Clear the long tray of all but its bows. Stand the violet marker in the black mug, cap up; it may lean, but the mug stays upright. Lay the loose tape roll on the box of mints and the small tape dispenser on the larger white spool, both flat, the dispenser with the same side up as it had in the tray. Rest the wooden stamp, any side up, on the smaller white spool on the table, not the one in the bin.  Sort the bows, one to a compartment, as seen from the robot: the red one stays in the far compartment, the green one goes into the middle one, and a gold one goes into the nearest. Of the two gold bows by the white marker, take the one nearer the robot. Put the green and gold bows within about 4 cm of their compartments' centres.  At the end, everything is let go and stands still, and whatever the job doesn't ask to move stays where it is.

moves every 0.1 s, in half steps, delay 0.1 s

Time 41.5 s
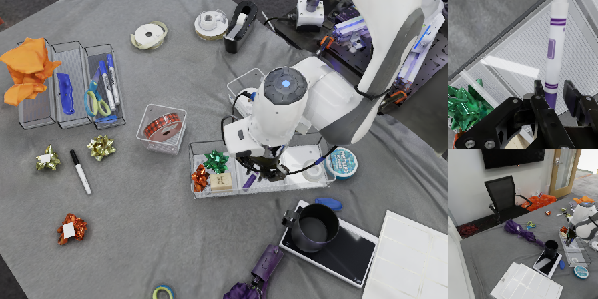C563 R518711346493600499582505443029e581560397

R498502498500500500471
R502498498500500500474
R504498502500500500483
R504498502502500500486
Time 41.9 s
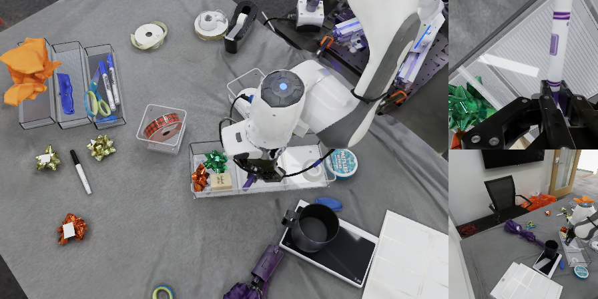C563 R518711345493600498582505443015e581561396

R504498502502500500486
R504498502502500500486
R504498502
R504498502
R503498504
R501498504
R501498506
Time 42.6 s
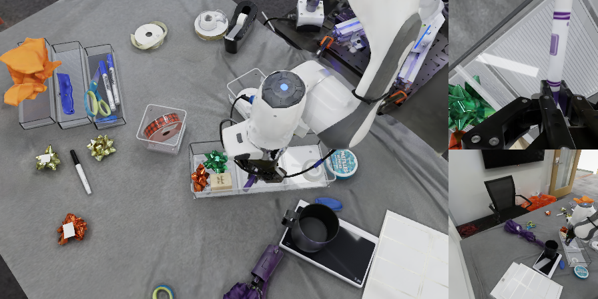C563 R518711344493600498582505444015e581561396

R499498506
R501498506
R501498504
hold
